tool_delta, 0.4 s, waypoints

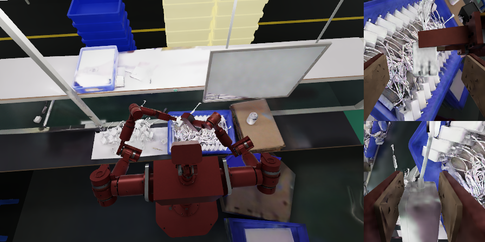R -6 1188 640, -52 69 50, 59 71 -37, 25. L -81 1137 633, 79 61 10, 54 -61 -58, 58. Camera 1401, -1 88 47, 100 1 0

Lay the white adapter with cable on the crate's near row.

R486625481450488496475 L500500500500500500501
